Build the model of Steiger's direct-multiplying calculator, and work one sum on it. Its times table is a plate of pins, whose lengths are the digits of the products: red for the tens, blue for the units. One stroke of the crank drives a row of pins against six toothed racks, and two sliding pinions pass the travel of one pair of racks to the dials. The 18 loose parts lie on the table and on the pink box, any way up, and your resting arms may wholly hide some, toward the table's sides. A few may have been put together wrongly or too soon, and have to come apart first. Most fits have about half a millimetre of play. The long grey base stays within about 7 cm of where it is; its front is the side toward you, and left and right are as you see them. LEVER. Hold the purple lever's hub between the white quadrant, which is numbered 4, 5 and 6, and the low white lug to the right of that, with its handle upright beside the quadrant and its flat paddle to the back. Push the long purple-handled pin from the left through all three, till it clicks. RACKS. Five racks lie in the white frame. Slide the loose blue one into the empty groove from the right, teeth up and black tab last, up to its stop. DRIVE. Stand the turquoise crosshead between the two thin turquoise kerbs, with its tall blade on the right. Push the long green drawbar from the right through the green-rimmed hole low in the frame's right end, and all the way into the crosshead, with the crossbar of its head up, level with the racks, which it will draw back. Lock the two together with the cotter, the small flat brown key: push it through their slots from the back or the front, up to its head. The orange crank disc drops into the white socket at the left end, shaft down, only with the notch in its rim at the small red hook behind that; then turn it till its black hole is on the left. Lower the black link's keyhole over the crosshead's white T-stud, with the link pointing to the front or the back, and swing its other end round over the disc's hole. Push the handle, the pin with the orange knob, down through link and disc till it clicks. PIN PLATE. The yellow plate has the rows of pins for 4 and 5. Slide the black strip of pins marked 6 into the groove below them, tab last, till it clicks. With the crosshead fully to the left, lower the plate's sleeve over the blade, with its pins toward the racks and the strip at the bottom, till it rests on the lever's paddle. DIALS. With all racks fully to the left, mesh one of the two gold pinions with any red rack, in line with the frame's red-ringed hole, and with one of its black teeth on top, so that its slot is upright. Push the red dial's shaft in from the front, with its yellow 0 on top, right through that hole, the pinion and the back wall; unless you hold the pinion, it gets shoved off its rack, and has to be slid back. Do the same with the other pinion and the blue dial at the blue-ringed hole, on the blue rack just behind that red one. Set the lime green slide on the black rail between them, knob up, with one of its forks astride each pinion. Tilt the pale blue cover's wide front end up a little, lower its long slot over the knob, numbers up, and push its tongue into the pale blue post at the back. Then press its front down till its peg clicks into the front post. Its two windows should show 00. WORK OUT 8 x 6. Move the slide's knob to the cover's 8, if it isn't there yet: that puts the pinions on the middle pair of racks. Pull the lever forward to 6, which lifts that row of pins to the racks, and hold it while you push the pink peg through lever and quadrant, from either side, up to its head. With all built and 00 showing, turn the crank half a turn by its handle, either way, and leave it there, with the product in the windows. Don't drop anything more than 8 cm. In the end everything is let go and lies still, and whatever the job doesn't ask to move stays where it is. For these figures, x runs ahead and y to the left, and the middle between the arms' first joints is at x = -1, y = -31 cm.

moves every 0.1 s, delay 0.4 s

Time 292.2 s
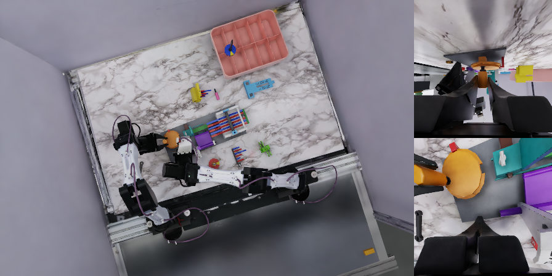C586 R470862253476580555597517517000 L453852268551586508484500599021

R502505499 L500490500
R502505499 L499490500
R502505499 L500490500
R502505499 L499490500
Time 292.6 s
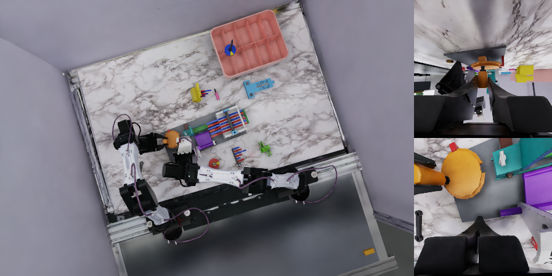C586 R470862253476580555597517517000 L453851268549587507486500599021

R502505499 L500490500
R502505499 L500490500
R502505499 L501491499
R502505499 L501491500
R502505499 L501491500
R502505499 L501491500
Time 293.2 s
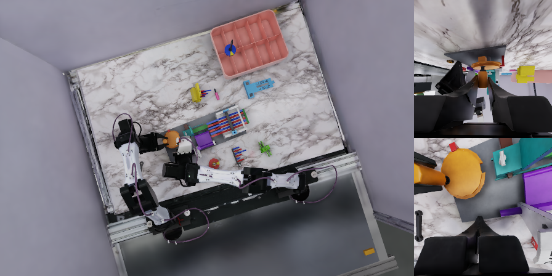C586 R470862253476580555597517517000 L453851268548587506486501599021

R501505499 L501491499
R501505499 L501492499
R502505498 L501492499
R501505499 L501492499
R502505499 L501493499
R502505499
R502505499 L501515498
R501505499 L498524499498502504490
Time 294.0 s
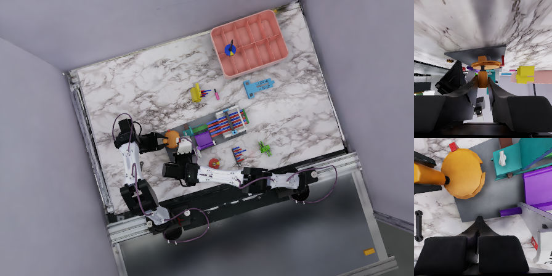C586 R470862253476580555597517517000 L453848269549587506485502599021

R502505499 L497525499498501504490
R502505499 L496524499498501504490
R502505499 L495520500498501504490
R502505499 L495512502499501504490
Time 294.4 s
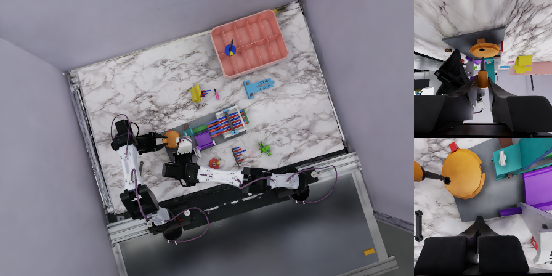C586 R470862253476580555597517517000 L454842269553584510484499599021

R502505499 L496508502500501503490
R502505499 L496508502499501503490
R502500499 L497502500498500503490
R502495499 L498497498497500502490
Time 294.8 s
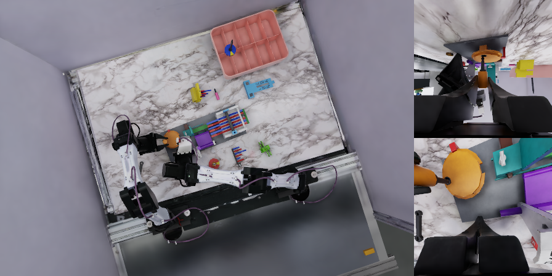C586 R470862253476580555597517517000 L454846268553585508484501599021

R503488494 L498490498497500502490
R503481491 L498484499498500502490
R505477489500499501500 L497480500499500503490
R505472489 L498477502501500502490
R503470489501498503500 L501477501
R502468488501498503500 L503478501
R502468489501498503500 L504480499
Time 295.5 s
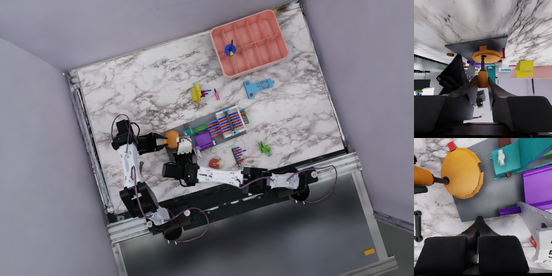C586 R471862253478581554597516516000 L453846268551586507485501599021

R500468490501498504500 L504480499
R498467493502498505500 L504480500
R494466495502499507500 L504480500
R493466496502499508500 L504482500
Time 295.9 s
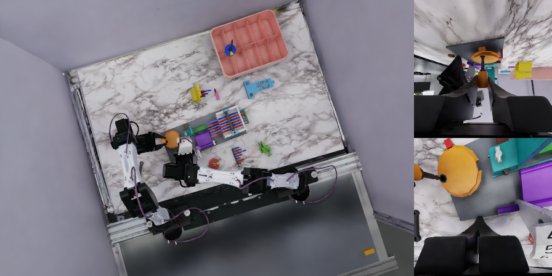C586 R472862252479582554598515515000 L452845268548587506485501599021

R493466496502499508500 L504485500
R493466497502499508500 L504488500
R494469499502500507500 L503491501
R496479501502500505500 L502494502
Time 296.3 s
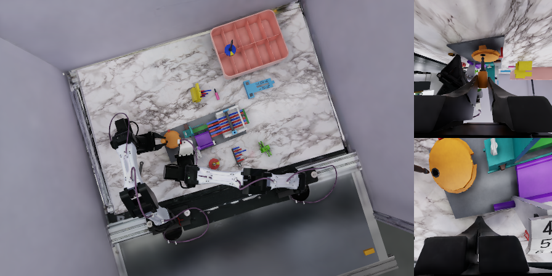C586 R474863250482583553598511516000 L452843268548587506485502599021

R498492503 L501498502
R500502503
R500505503
R500505503 L500502501
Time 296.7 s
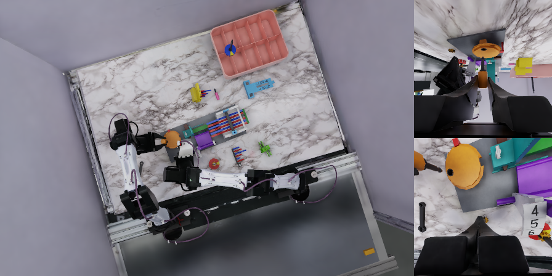C586 R472855249476581553597517517000 L452840268549587507485501599021

R500505502 L500502501
R500505502 L500502501
R500505502 L500502501
R500505501 L500502501
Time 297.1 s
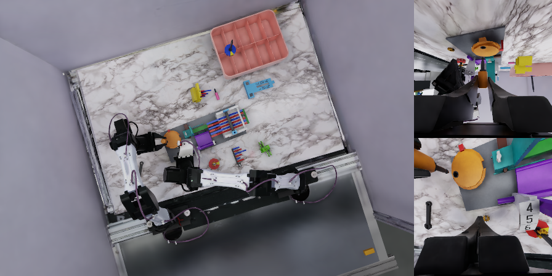C586 R472853249475581553597519517000 L453840268550586507485500599021

R500505500 L500502501
R500505500 L499502501
R501505500 L499502500
R505500502500500497500 L498494499499501501490
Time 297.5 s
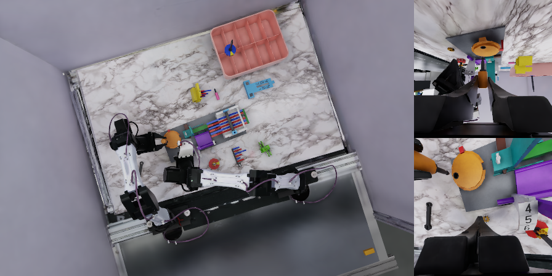C586 R472853249475580554597519517000 L453840268550586507485500599021

R509495504499500495500 L498487497
R511480507499499493500 L491484500505507510490
R512465509499499493500 L484485501510512518490
R511444517498497496500 L474501505517520531490
R514433521497496498500 L466515510524525541490
R522438534497495499500 L460526514526527547490
